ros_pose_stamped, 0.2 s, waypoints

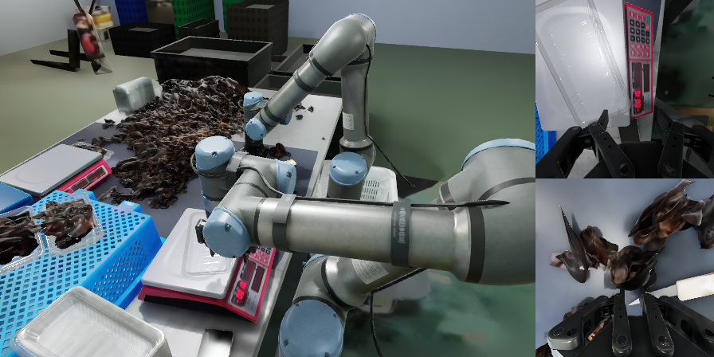R 401 -501 22, 0 0 -100, -87 -50 0, 24. L 232 146 179, -1 -7 -100, -100 -6 2, 79. Camera -27 661 800, 25 -79 -56, -95 -30 0
right_pose: {position: {x: 0.4015, y: -0.5010, z: 0.0224}, orientation: {x: -0.865, y: 0.502, z: -0.001, w: 0.001}}
right_gripper: {position: 0.0239}
left_pose: {position: {x: 0.2324, y: 0.1460, z: 0.1794}, orientation: {x: 0.727, y: -0.686, z: 0.018, w: 0.029}}
left_gripper: {position: 0.0794}

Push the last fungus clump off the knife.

right_pose: {position: {x: 0.4099, y: -0.5224, z: 0.0518}, orientation: {x: -0.865, y: 0.503, z: 0.000, w: 0.001}}
right_gripper: {position: 0.0240}
left_pose: {position: {x: 0.2447, y: -0.0491, z: 0.1790}, orientation: {x: 0.633, y: -0.768, z: 0.049, w: 0.077}}
left_gripper: {position: 0.0691}
